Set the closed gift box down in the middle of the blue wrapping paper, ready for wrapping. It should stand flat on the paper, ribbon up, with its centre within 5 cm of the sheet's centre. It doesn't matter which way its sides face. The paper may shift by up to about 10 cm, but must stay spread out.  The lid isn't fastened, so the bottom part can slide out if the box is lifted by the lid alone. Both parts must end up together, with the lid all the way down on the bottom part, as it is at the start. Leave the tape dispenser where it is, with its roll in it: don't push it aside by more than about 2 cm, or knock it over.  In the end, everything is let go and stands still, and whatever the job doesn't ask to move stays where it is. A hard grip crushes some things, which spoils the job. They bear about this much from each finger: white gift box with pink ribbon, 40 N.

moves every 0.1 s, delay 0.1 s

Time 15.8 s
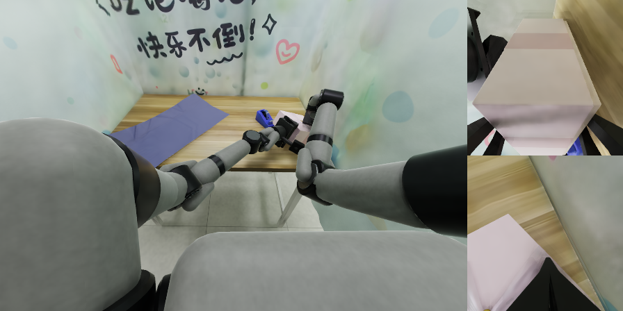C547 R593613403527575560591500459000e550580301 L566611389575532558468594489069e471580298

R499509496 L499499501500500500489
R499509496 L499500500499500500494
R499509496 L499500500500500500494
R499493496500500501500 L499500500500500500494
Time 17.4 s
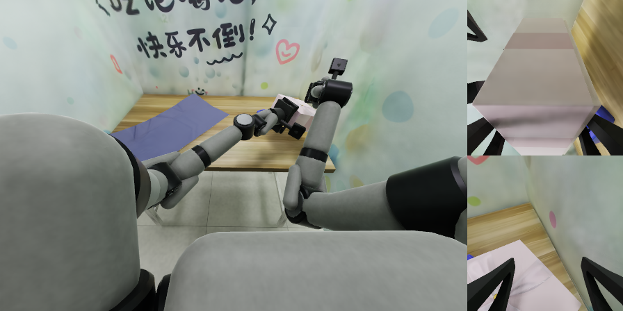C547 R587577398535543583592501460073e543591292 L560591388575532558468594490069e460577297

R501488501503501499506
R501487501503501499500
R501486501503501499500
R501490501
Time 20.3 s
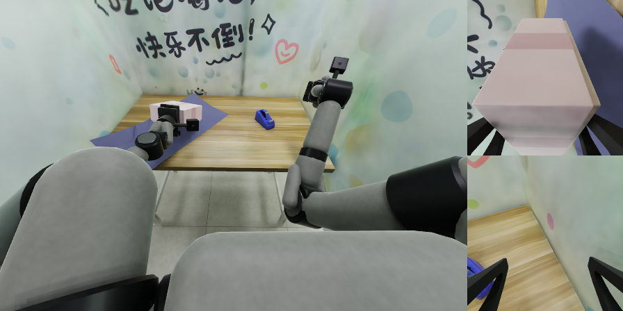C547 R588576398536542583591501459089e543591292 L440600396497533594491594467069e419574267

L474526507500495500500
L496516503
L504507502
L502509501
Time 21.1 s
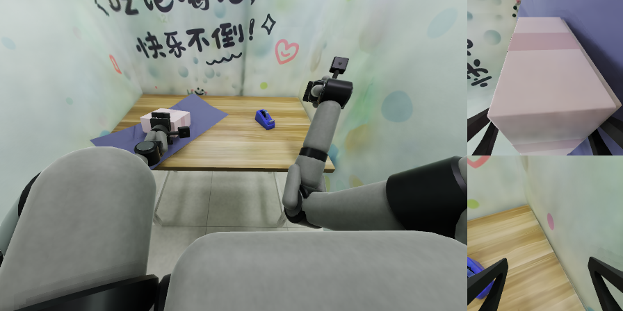C547 R588576398536542583591501459089e543591292 L429611399489533594494594466087e423579268

L502514493500500493500
L501514493500499493500
L500508496500500496500
L500503498
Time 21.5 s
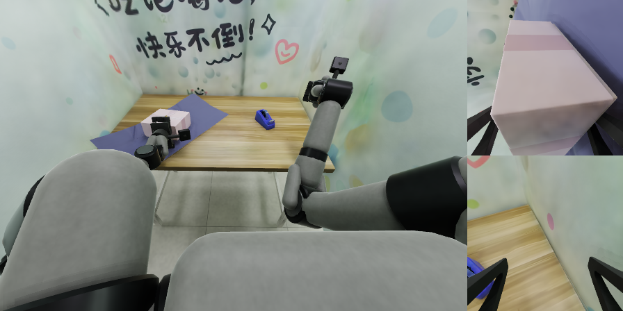C547 R588576398536542583591501459089e543591292 L430616397491535593502594465088e423581267

hold
hold
hold
hold
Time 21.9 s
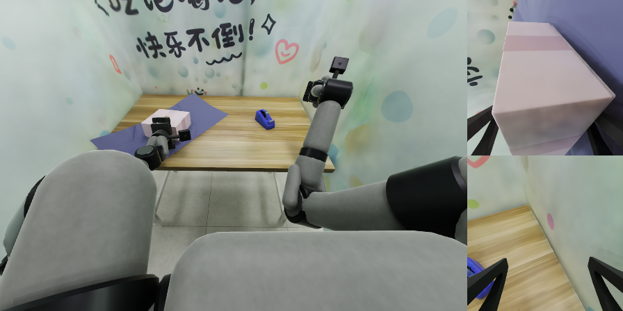C547 R588576398536542583591501459089e543591292 L430616397492535593503594465088e424581267

hold
hold
L500501491
L500502484
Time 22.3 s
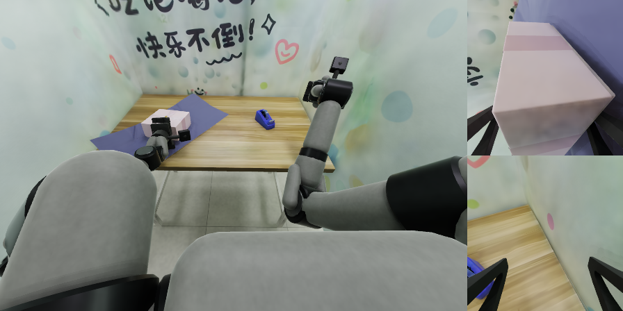C547 R588576398536542583591501459089e543591292 L430616396492534594503594466088e423581266

L500503475
L499503469
L501501464
L501501461
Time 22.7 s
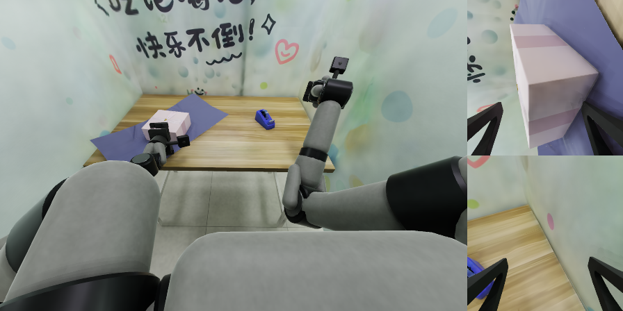C547 R588576398536542583591501459089e543591292 L431615386493533594504594467088e418578258

L501490454
L502478449
L503486467
L503507486496501502500
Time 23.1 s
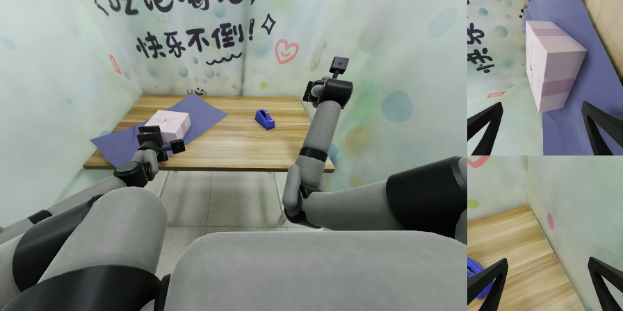C547 R588576398536542583591501459089e543591292 L431606371492531595504595469088e410568248

L498515493496499500500
L499507497
L499504499
L499503499
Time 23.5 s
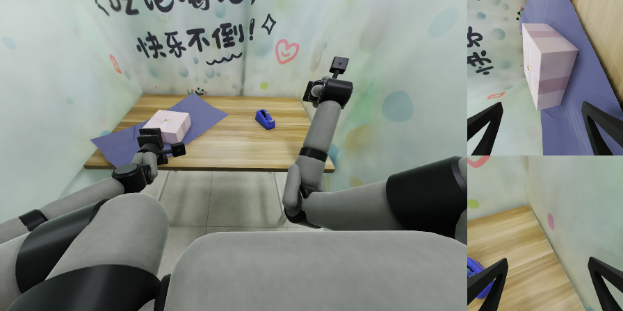C547 R588576398536542583591501459089e543591292 L432608368492534594504594466088e409565247

hold
hold
hold
hold
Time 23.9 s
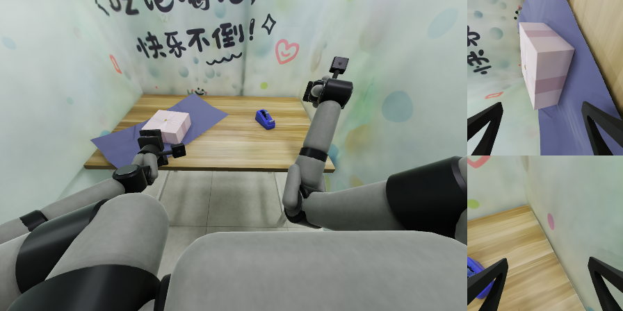C547 R588576398536542583591501459089e543591292 L432609368492534594504594466088e409565247

hold
hold
hold
hold
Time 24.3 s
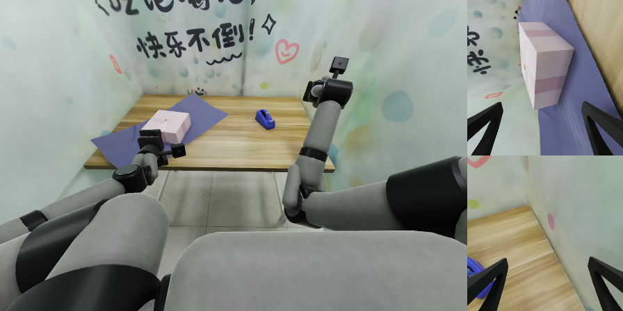C547 R588576398536542583591501459089e543591292 L432609368492535593504594466088e409565247

hold
hold
hold
hold
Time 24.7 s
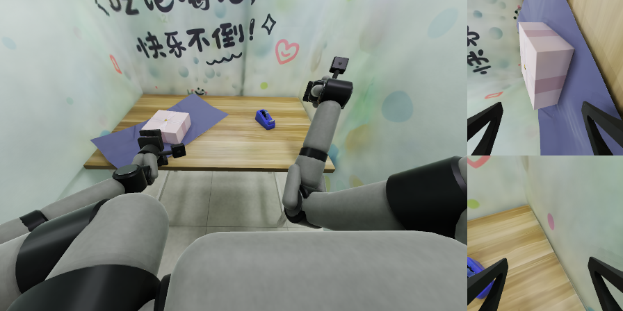C547 R588576398536542583591501459089e543591292 L432609368492535593504594466088e409565247

hold
hold
hold
hold
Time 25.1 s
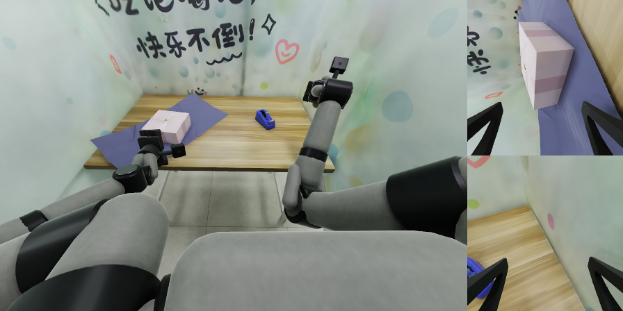C547 R588576398536542583591501459089e543591292 L432609368492535593504594466088e409565247

done
